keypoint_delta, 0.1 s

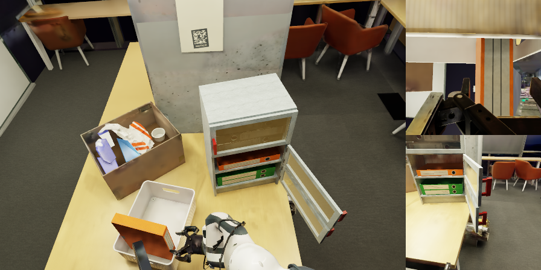R -207 1169 437, -87 42 25, -26 3 -97, 73. Camera 1389, -5 74 67, 100 7 0

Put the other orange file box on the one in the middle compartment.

R498513500503506496502500505
